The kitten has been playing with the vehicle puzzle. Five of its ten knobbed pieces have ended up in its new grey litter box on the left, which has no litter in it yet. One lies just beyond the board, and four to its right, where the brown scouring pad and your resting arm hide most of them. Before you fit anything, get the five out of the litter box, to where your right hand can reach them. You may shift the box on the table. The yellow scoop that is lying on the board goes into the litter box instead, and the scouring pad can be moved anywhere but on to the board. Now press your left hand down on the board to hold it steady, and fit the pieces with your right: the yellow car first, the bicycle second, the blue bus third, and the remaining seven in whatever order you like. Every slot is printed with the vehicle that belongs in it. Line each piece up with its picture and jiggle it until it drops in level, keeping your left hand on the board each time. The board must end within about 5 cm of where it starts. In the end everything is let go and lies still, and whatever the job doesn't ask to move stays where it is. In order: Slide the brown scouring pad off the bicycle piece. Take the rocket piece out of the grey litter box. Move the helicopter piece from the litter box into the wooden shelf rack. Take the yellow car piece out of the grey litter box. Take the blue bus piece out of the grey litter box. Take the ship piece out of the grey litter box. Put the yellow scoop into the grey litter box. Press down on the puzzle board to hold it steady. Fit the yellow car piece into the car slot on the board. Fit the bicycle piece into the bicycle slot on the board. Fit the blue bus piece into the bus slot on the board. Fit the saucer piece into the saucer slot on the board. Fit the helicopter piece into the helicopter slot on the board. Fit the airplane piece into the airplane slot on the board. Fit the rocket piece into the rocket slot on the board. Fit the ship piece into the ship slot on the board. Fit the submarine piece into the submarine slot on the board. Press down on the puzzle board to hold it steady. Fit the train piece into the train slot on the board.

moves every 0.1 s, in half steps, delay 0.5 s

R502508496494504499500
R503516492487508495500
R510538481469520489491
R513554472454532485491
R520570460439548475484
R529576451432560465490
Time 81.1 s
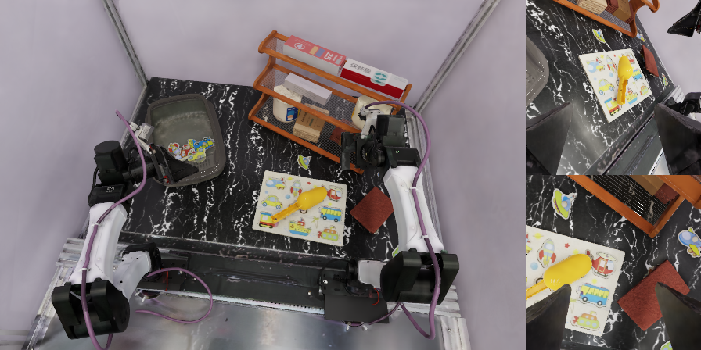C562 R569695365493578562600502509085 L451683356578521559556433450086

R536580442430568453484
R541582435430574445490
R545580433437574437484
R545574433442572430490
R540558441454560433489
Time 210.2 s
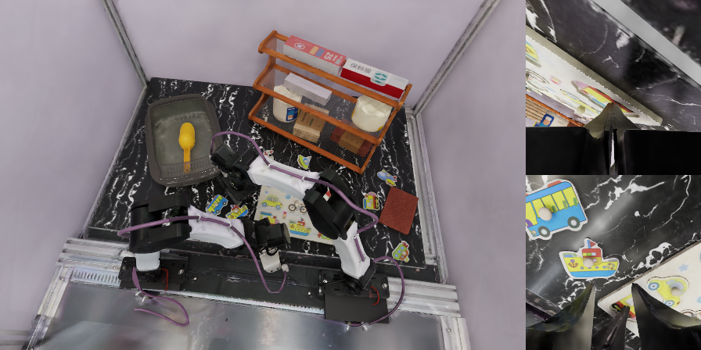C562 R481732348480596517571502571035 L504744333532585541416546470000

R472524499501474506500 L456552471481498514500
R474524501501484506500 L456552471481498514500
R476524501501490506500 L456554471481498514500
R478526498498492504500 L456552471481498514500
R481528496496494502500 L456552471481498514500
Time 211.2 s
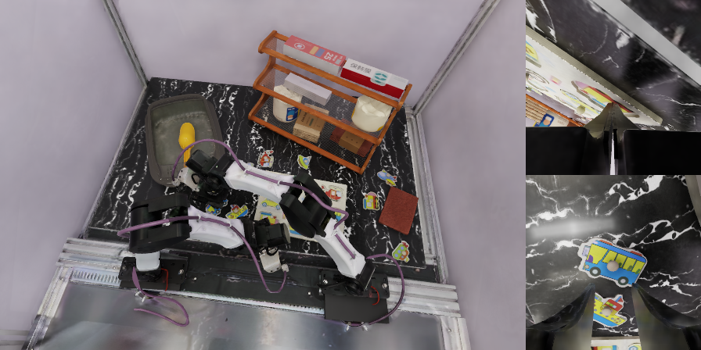C562 R463736348465593507517499599035 L504744333532585541416546470000

R490510497 L456552471481498514500
R490494501 L456552471481498514500
R491484505503500506500 L456554471481498514500
R492486505 L456554471481498514500
R498492502 L456554471481498514500
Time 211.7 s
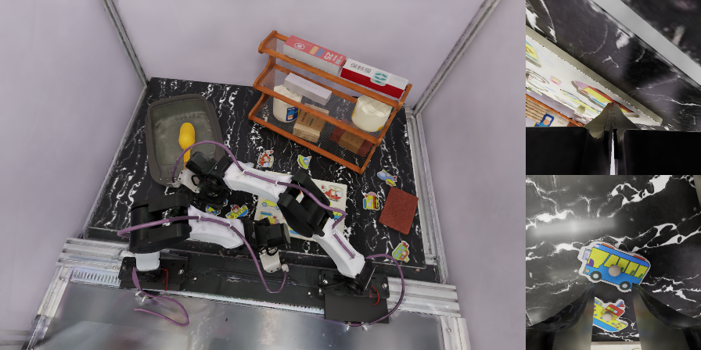C562 R463739347466594505516500599035 L504744333532585541416546470000

R500492502 L456552471481498514500
R502492502 L456552471481498514500
R502494502 L456554471481498514500
R502494500 L456552471481498514500
R502494500 L457552473481498514500
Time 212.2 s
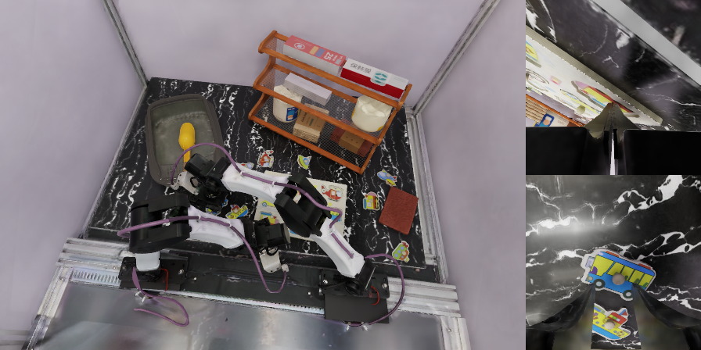C562 R462741347465594504514501599035 L504744333532585541416546470000

R502494502 L456552471481498514500
R502494500 L456554471481500514500
R502494500 L456554471481500514500
R502494500 L456552471481498514500
R502494500 L456552471481498514500
R502494500 L456554471479498514500
R502496500 L456552471479498514500
L456552471481498514500
R504502500 L456552471481498514500
R504506500 L456554471479498514500
R502506500 L456552471479500514500
R502504500 L456552471479498514500
R502504500 L456552471481498514500
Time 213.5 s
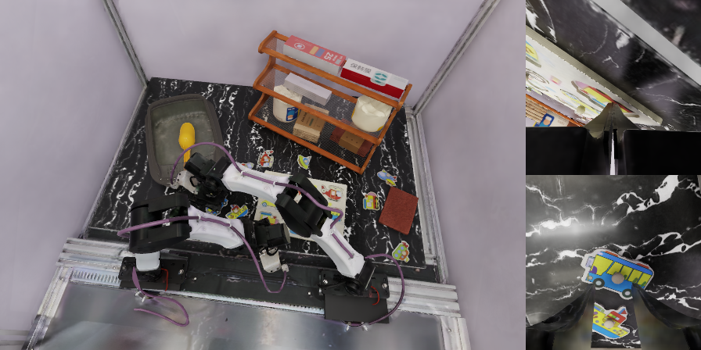C562 R461740347464593505514500599035 L504744333532585541416546470000

R501500506498500500500 L456552471481500514500
R497496512496502502500 L456552471479498514500
R497502510 L456552471479498514500
R495508509 L456552471481498514500
R495514507 L456554471479498514500
R495518507 L456554471479498514500
R495522507 L456552471481498514500
R497528506 L456552471481500514500
R498530504 L456552471479498514500
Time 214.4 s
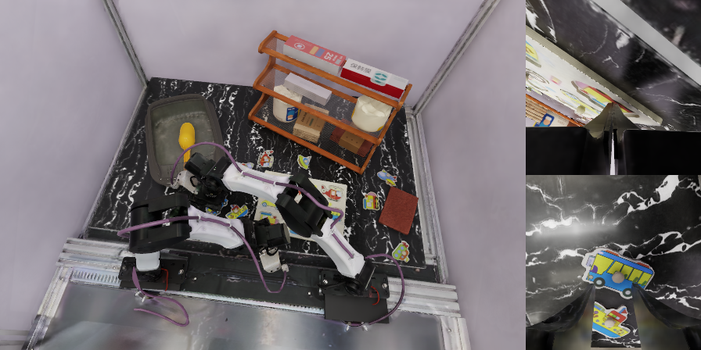C562 R462740347464593504514501599035 L504744333532585541416546470000

R502534502 L456554471479500514500
R502532502 L456552471481498514500
R504530502 L456554471481498514500
R502528502 L456552471479498514500
R502528502 L456554471479498514500
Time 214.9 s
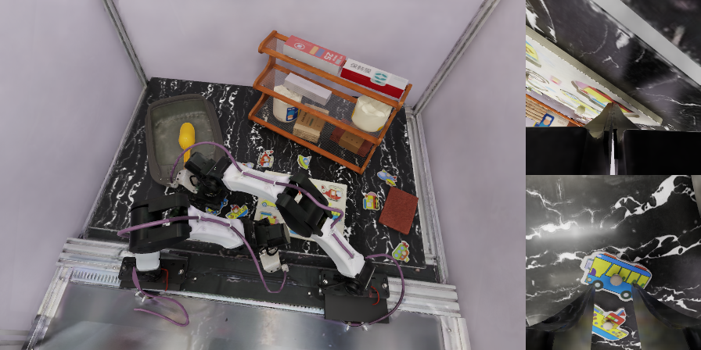C562 R461739347463593505514500599035 L504744333532585541416546470000

R504528502 L456552471481500514500
R504528502 L456552471481498514500
R504526500 L456552471479498514500
R504520498 L456554471479498514500
R502510498 L456552471481498514500
L456552471481500514500
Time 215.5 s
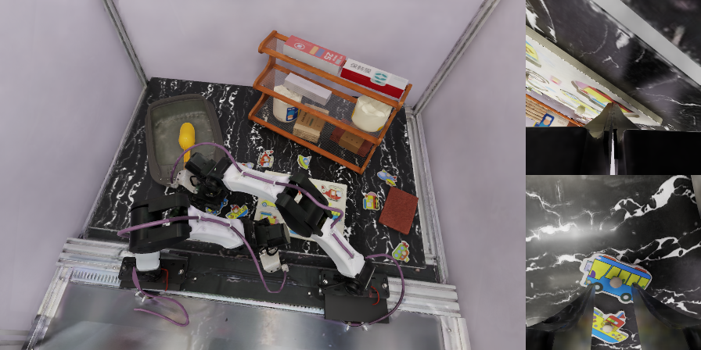C562 R460740348462592505514500599035 L504744333532585541416546470000

L456552471479498514500
L456552471479498514500
R500498498500498500466 L456552471481498514500
R500498498500498500466 L456554471481498514500
R500498498500500500478 L456552471479500514500
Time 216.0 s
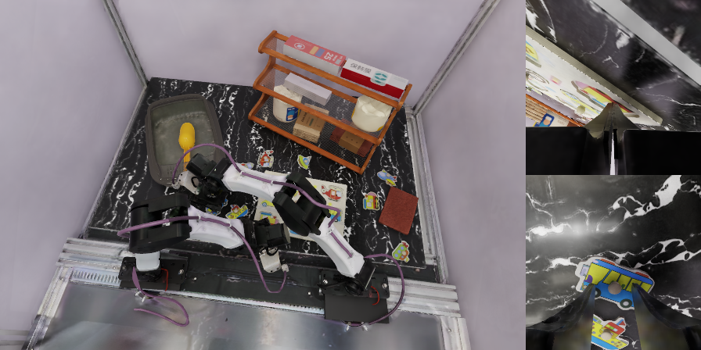C562 R461744348463593504515502599035 L504744333532585541416546470000

R500500498500500500488 L456552471479500514500
R500500500502500500488 L456552471481498514500
R500498500502500500488 L456554471479498514500
R500486500 L456552471479498514500
R500474498 L456554471479498514500
R510446501500502500490 L456554471479500514500
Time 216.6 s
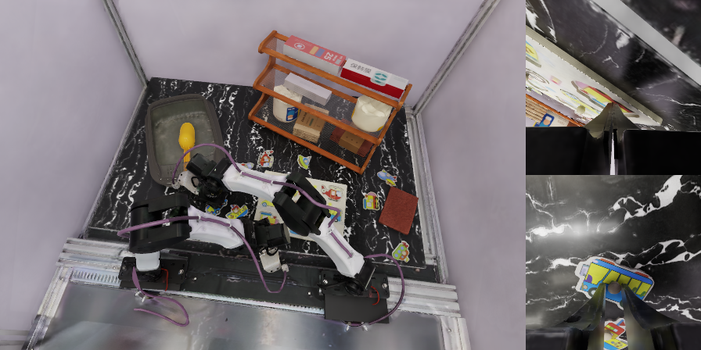C562 R461743348463593503515502599013 L504744333532585541416546470000

R518418502500506498490 L456552471481498514500
R551402506500518498490 L456554471481498514500
R578390517502530498490 L456552471479498514500
R624402527502548500490 L456552471479500514500
R659426533504560496490 L456554471481498514500
R679458533503568494490 L456554471479498514500
R673474539506572495490 L456552471479498514500
R665478532510572499490 L456552471481500514500
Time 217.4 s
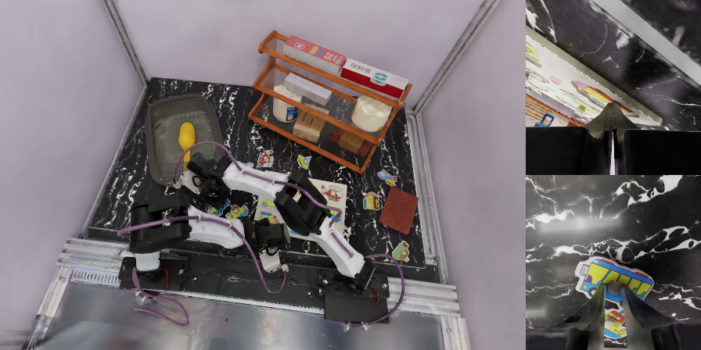C562 R465740347466594502517504598013 L504744333532585541416546470000

R660478527512572501490 L456554471481500514500
R660474508516572502490 L456552471479500514500
R659474498519572504490 L456554471479498514500
R659478486521572504490 L456552471479498514500
R659480482521570504490 L456554471479500514500
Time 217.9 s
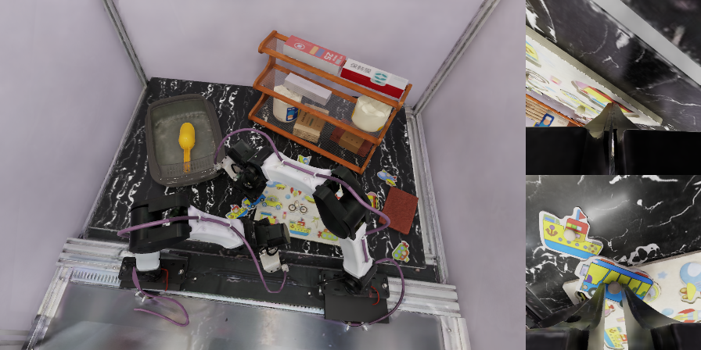C562 R496733349474596508550506586013 L504744333532585541416546470000

R651490481519566504490 L456552471479500514500
R645500482519564504490 L456552471479500514500
R614516489516550502490 L456554471479498514500
R586528495514538500490 L456554471479498514500
R545528505512522501490 L456552471479500514500
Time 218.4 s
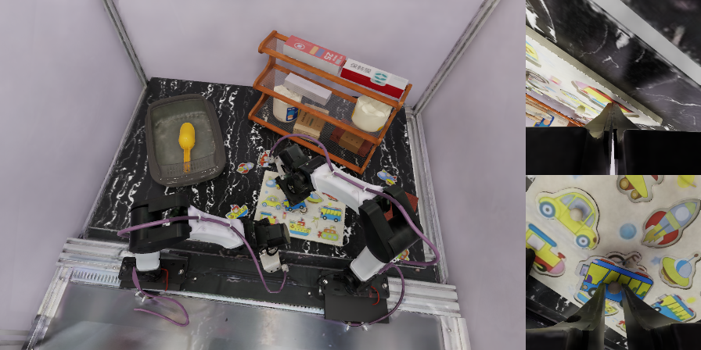C562 R528733345481596521582504557013 L504744333532585541416546470000

R522524514512512499490 L456552471479500514500
R513510523512506499490 L456552471481498514500
R513504525512504499490 L456554471479498514500
R515504523510504499490 L456552471479498514500
R518508514506504497490 L456554471479498514500
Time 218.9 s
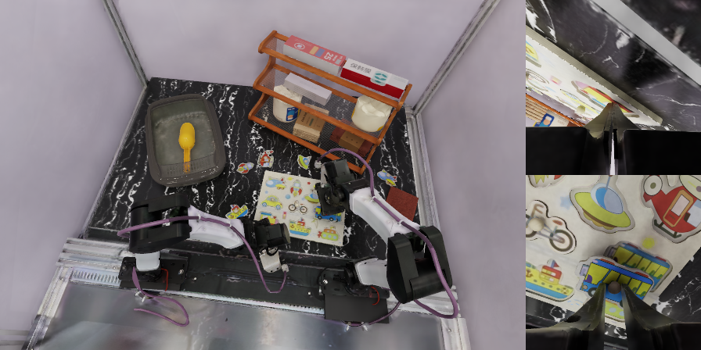C562 R552737339488594531596504526013 L504744333532585541416546470000

R513508511 L456554471479500514500
R511506509 L456552471479500514500
R509504509 L456552471479500514500
R509504507 L456552471479498514500
R509504507 L456552471479498514500
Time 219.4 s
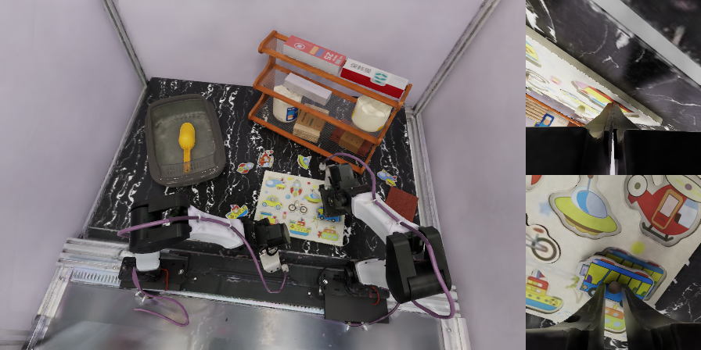C562 R554740341488593535597504523013 L504744333532585541416546470000

R507502505 L456554471479500514500
R505502506 L456552471479500514500
R505500506 L456552471479500514500
R505500506 L456552471479500514500
R504500504 L456554471479498514500
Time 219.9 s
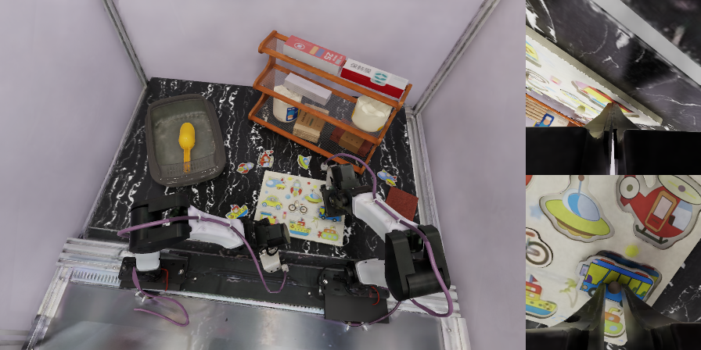C562 R555741341489593535597503522013 L504744333532585541416546470000

L456554471479500514500
L456552471479498514500
L456552471479500514500
L456552471479500514500
R504502502 L456554471479500514500
R506502501500500498490 L456554471479498514500
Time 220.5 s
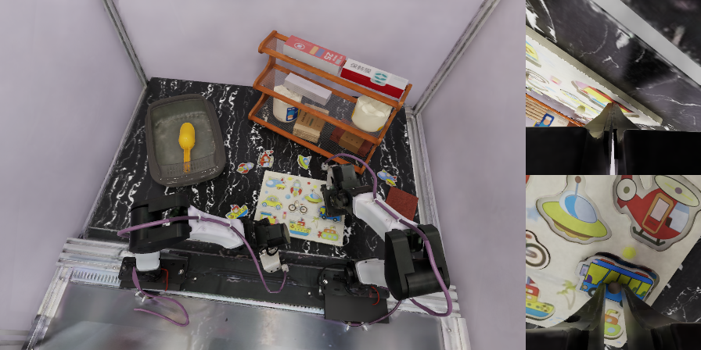C562 R556741342489593536597503522013 L504744333532585541416546470000

R508502501 L456552471479498514500
R508500501500498496490 L456552471479500514500
R506500501 L456552471479500514500
R504500502 L456552471479500514500
L456552471479498514500
L456554471479500514500
L456554471479500514500
L456552471479500514500
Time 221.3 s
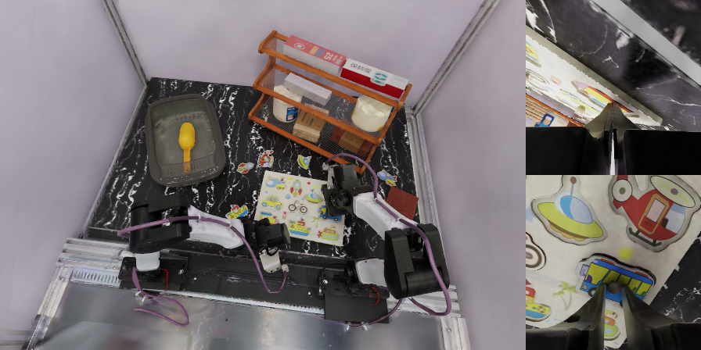C562 R557741342489593536597502523013 L504744333532585541416546470000

L456552471479498514500
L456554471479498514500
L456554471479498514500
L456552471479500514500
L456552471479498514500
L456554471479500514500
R502498504 L456554471479500514500
R502498504 L456554471479498514500
R502498504 L456554471479498514500
R500498504 L456552471479500514500
R500498504 L456552471479500514500
R500498504 L456552471479500514500
R500498502 L456552471479498514500
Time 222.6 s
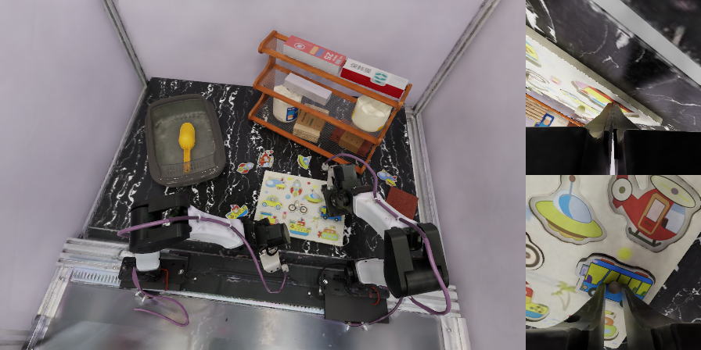C562 R557742342490593535597502523013 L504744333532585541416546470000

R500498502 L456554471479498514500
L456554471479500514500
L456552471479500514500
R496498500 L456552471479498514500
R494498499502502500490 L456554471479498514500
R496498498 L456554471479500514500
R496498498 L456554471479500514500
R496498498 L456554471479498514500
R496498498 L456552471479498514500
R496498498 L456552471479500514500
R496498498 L456552471479500514500
R496498498 L456554471479498514500
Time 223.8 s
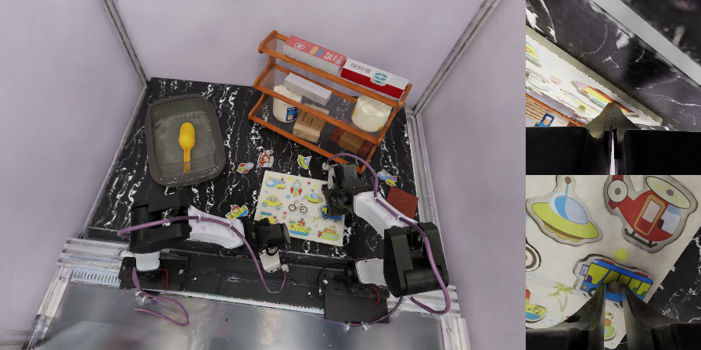C562 R558742342491593536597501523013 L504744333532585541416546470000

L456552471479500514500
L456554471479500514500
L456552471479498514500
R500504498 L456552471479498514500
R500504498 L456554471479500514500
R500504498 L456554471479500514500
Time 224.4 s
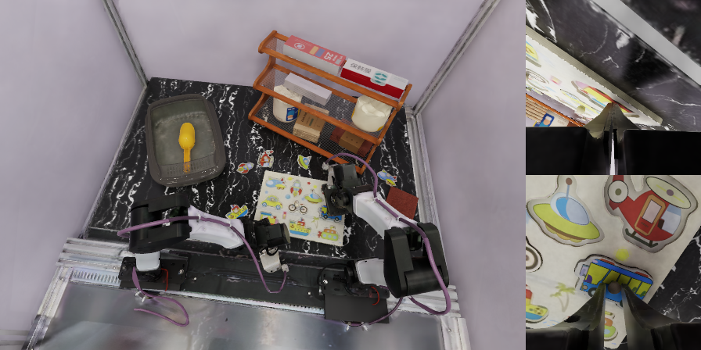C562 R557741343491593536598501522013 L504744333532585541416546470000

R500504498 L456554471479498514500
R502504498 L456552471479498514500
R502504498 L456552471479500514500
R502504498 L456552471479500514500
R502504498 L456554471479498514500
L456552471479498514500
L456554471479498514500
L456552471479500514500
L456552471479500514500
R500500498500498500523 L456552471479498514500
R500500500500498500523 L456554471479498514500
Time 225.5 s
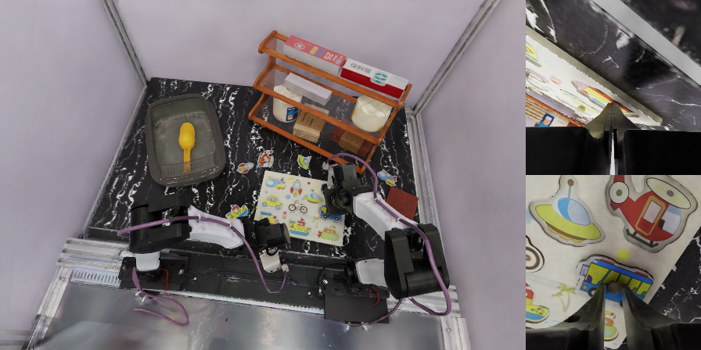C562 R557741343491593537598501522013 L504744333532585541416546470000

R500500500500498500521 L456554471479500514500
L456552471479498514500
L456552471479500514500
L456552471479500514500
L456552471479498514500
L456554471479500514500
L456552471479500514500
L456552471479500514500
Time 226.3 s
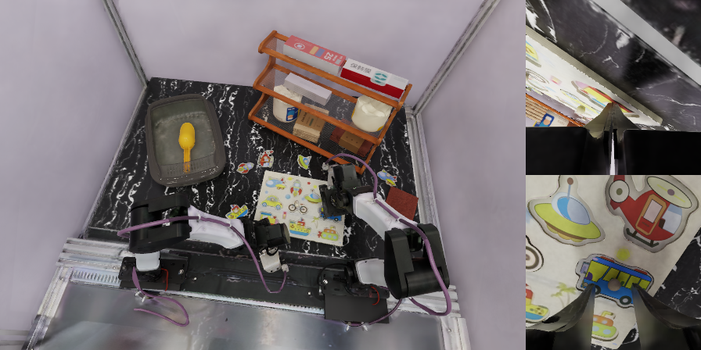C562 R557741342491593537597501522034 L504744333532585541416546470000

L456554471479500514500
L456554471479500514500
L456554471479498514500
L456552471479498514500
L456552471479500514500
R500488500 L456552471479500514500
R500476500 L456554471479500514500
R494454515500498500500 L456554471479498514500
R487434530500496500500 L456552471479498514500
R472432574502488500500 L456554471479500514500
R463448599498482498500 L456552471479500514500
R449482622492472497500 L456552471479498514500
R441502637492468497500 L456554471479500514500
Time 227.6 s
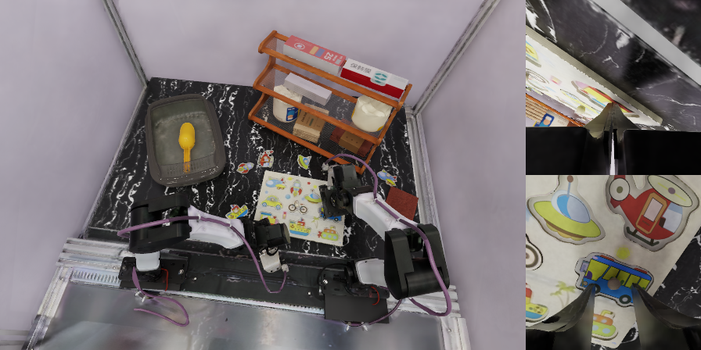C562 R557741342491593536597501523034 L504744333532585541416546470000

R434506650494464499500 L456554471479500514500
R431506655498462500500 L456554471479498514500
R437506636498466502500 L456554471479500514500
R446512609496468502500 L456552471479500514500
R461514563494476503500 L456554471479498514500
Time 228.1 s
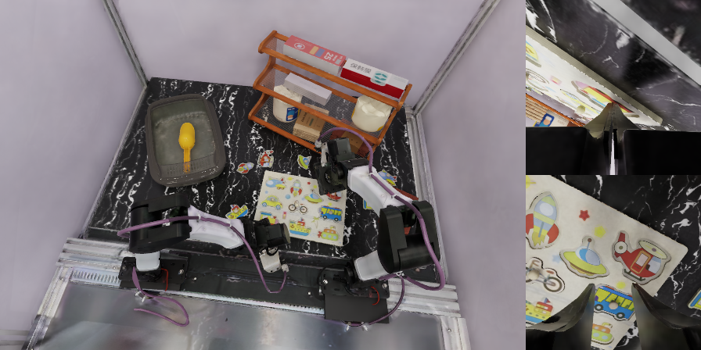C562 R552732361489593536595499530034 L504744333532585541416546470000

R473514529494482501500 L456554471479498514500
R482514502492488501500 L456552471479500514500
R485512496494492503500 L456552471479500514500
R486510500496496504500 L456554471479498514500
R488510499496496504500 L456554471479500514500
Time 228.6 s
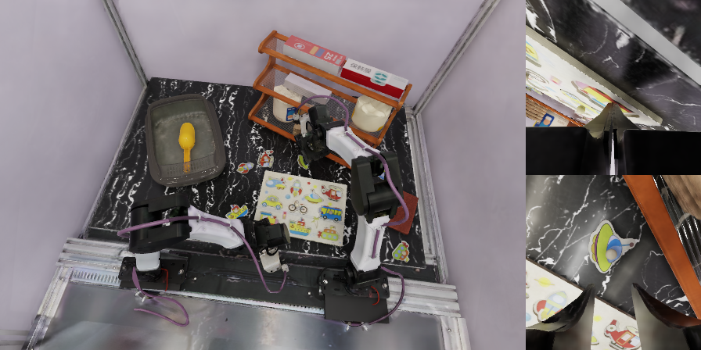C562 R542735390484592535588498547034 L504744333532585541416546470000

R488508499 L456552471479498514500
R488508499 L456554471479500514500
R488506499 L456552471479500514500
R488504499 L456552471479500514500
R488504499 L456552471479500514500
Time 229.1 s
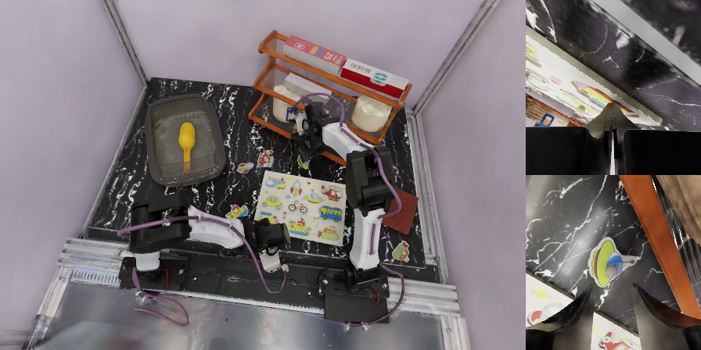C562 R541737392483593532586498552034 L504744333532585541416546470000

R488504501 L456554471479498514500
R490500503 L456554471479500514500
R494496503 L456552471479500514500
R496494504 L456552471479500514500
R500494502 L456554471479500514500
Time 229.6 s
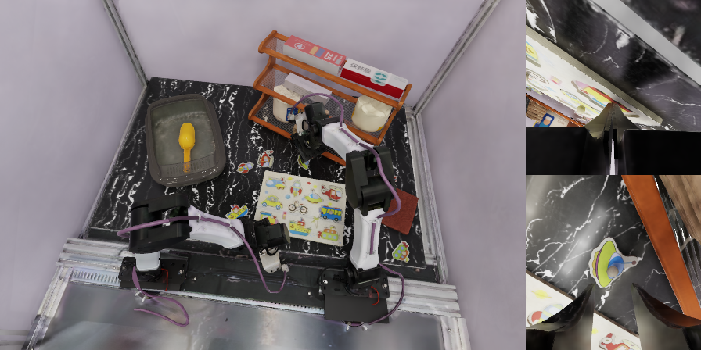C562 R541738392482593531585499552034 L504744333532585541416546470000

R500496502 L456552471479500514500
L456554471479498514500
L456554471479500514500
L456552471479500514500
L456554471479500514500
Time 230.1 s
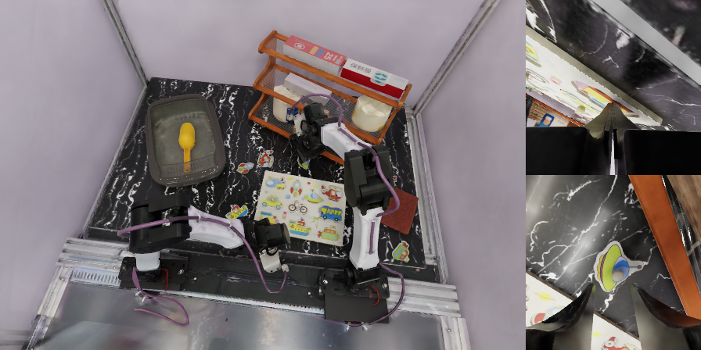C562 R539739392481593530585501553034 L504744333532585541416546470000

L456552471479500514500
L456554471479500514500
L456554471479500514500
R504502502498490500500 L456554471479498514500
R507506505496480502500 L456552471479500514500
R507512505496482502500 L456552471479500514500
R504522500496486502500 L456552471479500514500
R509528495496494500500 L456554471479500514500
R509530495 L456554471479500514500
R511532495 L456552471479498514500
R511534495 L456554471479500514500
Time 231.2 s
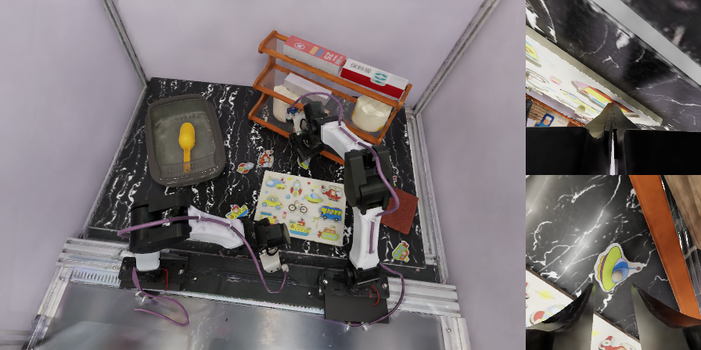C562 R539738393479593530582501557034 L504744333532585541416546470000

R511534493 L456552471479498514500
R511534493 L456552471479500514500
R511530493 L456554471479500514500
R511528493 L456554471479500514500
R511526491 L456552471479500514500
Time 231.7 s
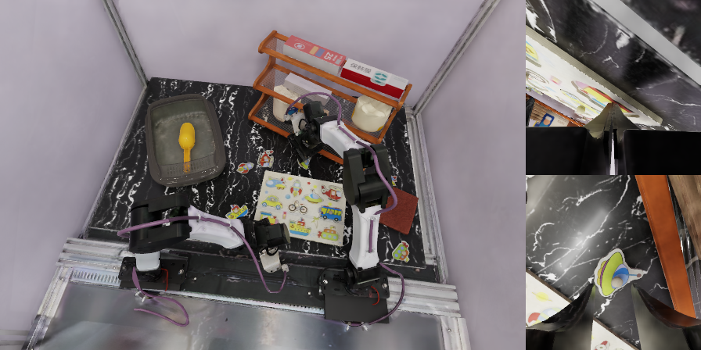C562 R538739394477593529579501561034 L504744333532585541416546470000

R511526491 L456552471479500514500
R511524491 L456554471479500514500
R509520493 L456552471479500514500
R506512497 L456554471479500514500
R502504500 L456554471479498514500
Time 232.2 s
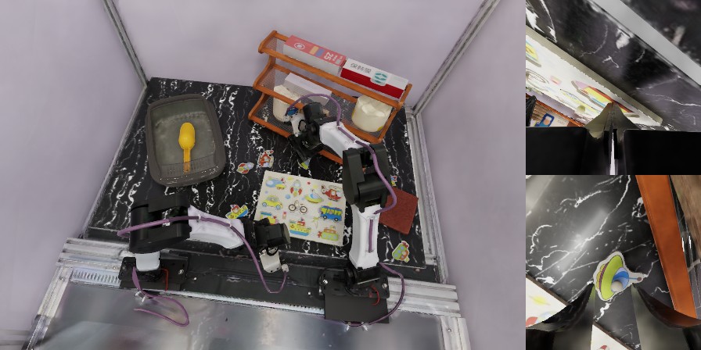C562 R538740394477593529579500561034 L504744333532585541416546470000

L456552471479500514500
L456552471479500514500
R500498498500500500466 L456552471479500514500
R500498498500500500466 L456554471479500514500
R500500498498500500479 L456554471479500514500
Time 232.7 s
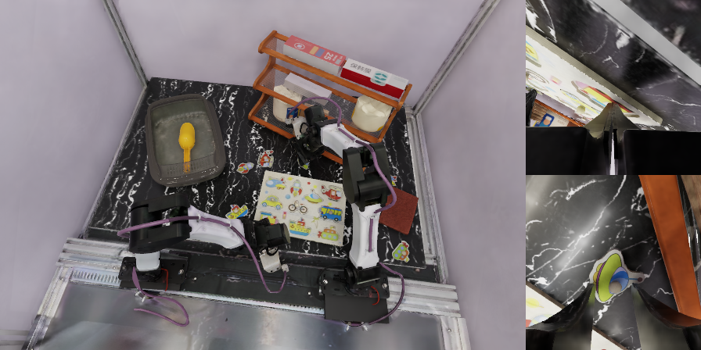C562 R540743393477594527580502561034 L504744333532585541416546470000

R500498498500500500489 L456554471479498514500
R500498498500500500489 L456554471479500514500
R500498498500500500489 L456552471479498514500
R500486498 L456554471479500514500
R500474498 L456552471479500514500
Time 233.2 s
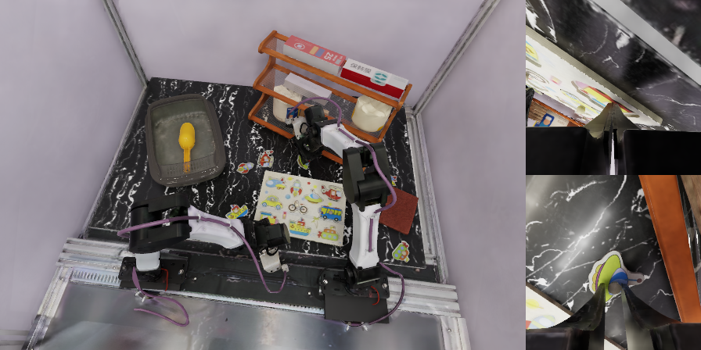C562 R540744393477593527579502561012 L504744333532585541416546470000

R501446490498494500490 L456554471479498514500
R504418483498488498490 L456552471479498514500
R511402455500466496490 L456554471479500514500
R517392434504446498490 L456552471479500514500
R527408396506416499490 L456554471479498514500
R533440364504394500490 L456554471479500514500
R535482347502384502490 L456552471479500514500
R532502352505382506490 L456552471479500514500
R522514387507400511490 L456554471479498514500
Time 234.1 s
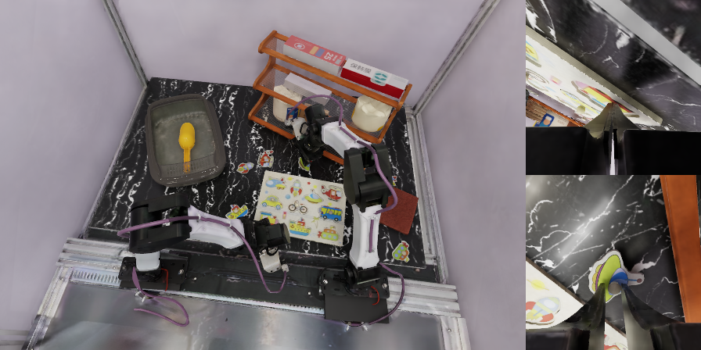C562 R541741389477595522576504564012 L504744333532585541416546470000

R513518418509418513490 L456552471479500514500
R502518460509446511490 L456554471479500514500
R496518480509466509490 L456554471479500514500
R488508497509482507490 L456552471479500514500
R484502504507490505490 L456552471479500514500
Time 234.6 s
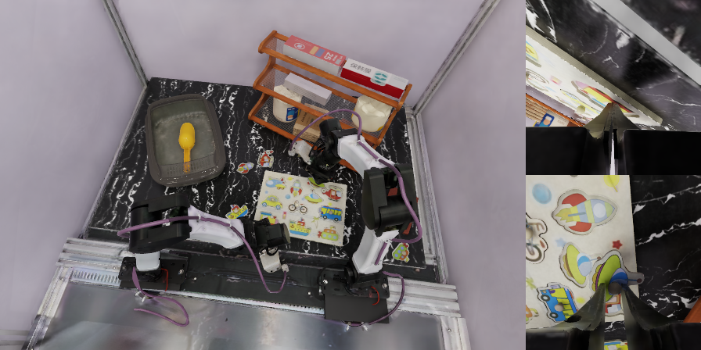C562 R550733364467594505526504597012 L504744333532585541416546470000

R484498502505496506490 L456554471479498514500
R482500498 L456552471479500514500
R483502494 L456554471479500514500
R483500492 L456552471479498514500
R483498492 L456554471479500514500
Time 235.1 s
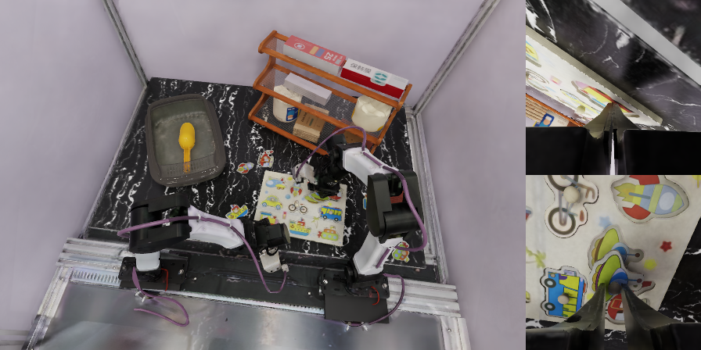C562 R553739356464593497498502600012 L504744333532585541416546470000

R483498492 L456552471479500514500
R485498492 L456554471479500514500
R487496491 L456554471479500514500
R487496491 L456552471479500514500
R489496489 L456552471479498514500
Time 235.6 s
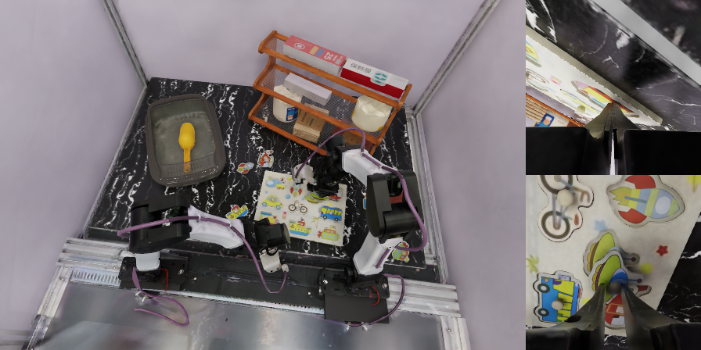C562 R552740357463593499497500600012 L504744333532585541416546470000

R489496489 L456552471479500514500
R491496489 L456552471479500514500
R493496493 L456552471479498514500
R497496494 L456552471479498514500
R500496496 L456552471479500514500
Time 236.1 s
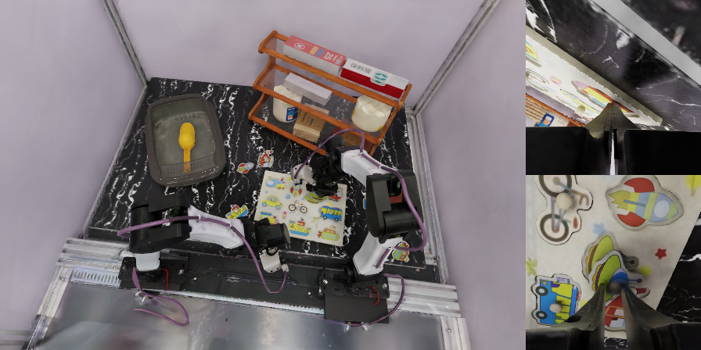C562 R551740357463593500496499600012 L504744333532585541416546470000

R502496498 L456554471479500514500
R502496498 L456554471479500514500
R502496498 L456554471479500514500
L456552471479500514500
L456554471479500514500
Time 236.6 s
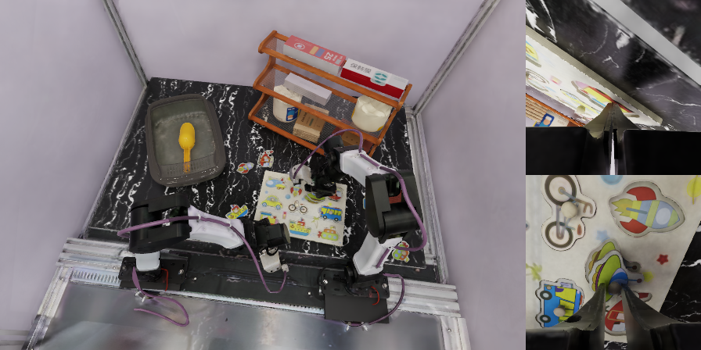C562 R550740356461592499497500600012 L504744333532585541416546470000

L456552471479500514500
L456554471479498514500
L456554471479500514500
L456552471479498514500
L456552471479500514500
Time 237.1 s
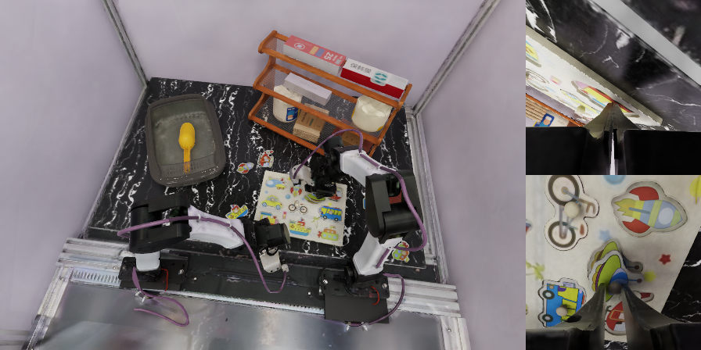C562 R550740356461592498497501600012 L504744333532585541416546470000

R496502500500498498490 L456554471479500514500
R492504499500498496490 L456554471479500514500
R490506499 L456554471479500514500
R490508499497498494490 L456552471479498514500
R496510500497500494490 L456552471479500514500
R500510502497502494490 L456552471479500514500
R502512504499502494490 L456552471479500514500
R504512504499502494490 L456554471479498514500
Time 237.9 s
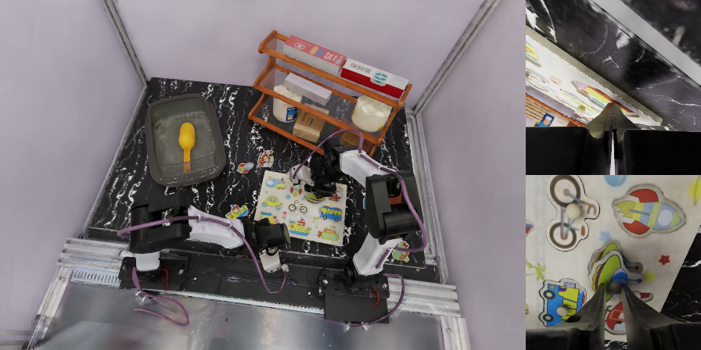C562 R549740356461592498496500600012 L504744333532585541416546470000

R505512506499502494490 L456554471479500514500
R506512503499502494490 L456552471479500514500
R506512503497500494490 L456552471479500514500
R506512503499500494490 L456552471479500514500
R504512504 L456554471479498514500
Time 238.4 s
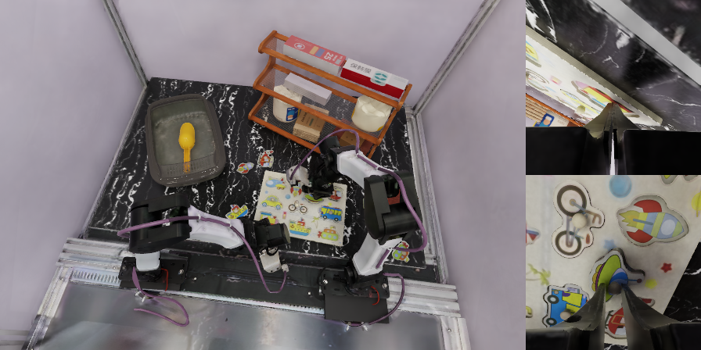C562 R547740355461592497495501600012 L504744333532585541416546470000

R502508504 L456554471479500514500
R500504504 L456552471479500514500
R500500504 L456552471479498514500
L456554471479500514500
L456554471479500514500
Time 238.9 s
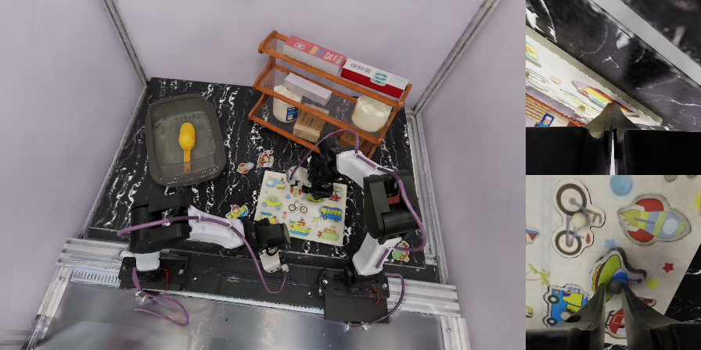C562 R548740355463593497495502600012 L504744333532585541416546470000

L456552471479500514500
R498500504 L456552471479500514500
R498500504 L456554471479498514500
R498500504 L456552471479498514500
R498498504 L456554471479500514500
R497496506 L456552471479500514500
R498496504 L456554471479500514500
R498496504 L456552471479500514500
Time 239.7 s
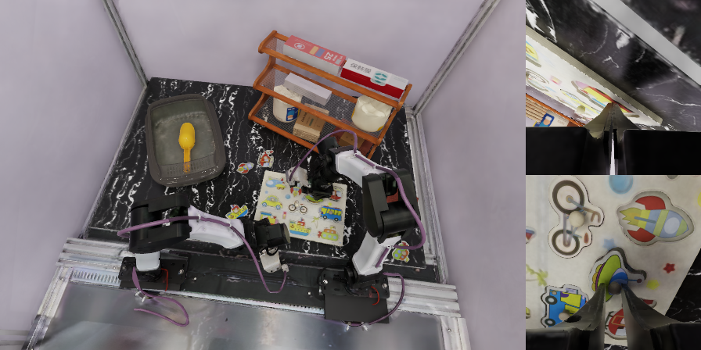C562 R548741355464593496495502600012 L504744333532585541416546470000

R498498504 L456552471479500514500
R498498504 L456554471479500514500
L456554471479500514500
L456552471479500514500
L456554471479498514500
L456554471479500514500
R498500500500500502524 L456552471479500514500
R498500500500500502524 L456554471479498514500
R498500500500500502521 L456552471479500514500
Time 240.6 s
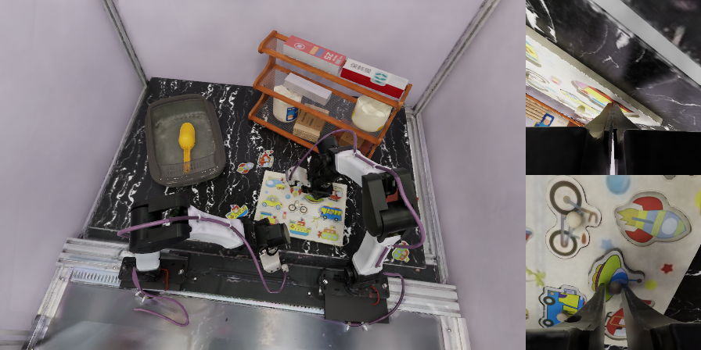C562 R548741355464593497495502600012 L504744333532585541416546470000

L456552471479498514500
L456552471479500514500
L456552471479500514500
L456554471479500514500
L456554471479500514500
L456552471479500514500
L456554471479498514500
